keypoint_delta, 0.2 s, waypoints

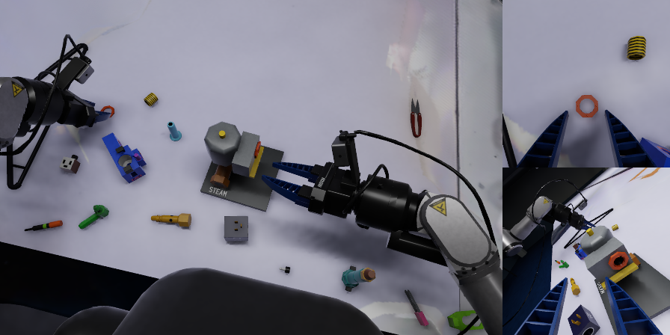R 43 612 229, -91 19 37, 41 56 71, 49. L -381 743 447, 27 87 42, 84 0 -54, 49. Camera 776, 0 93 37, 100 0 0

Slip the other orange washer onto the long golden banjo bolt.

R493471477501537482511531493 L500500500504500498496500502
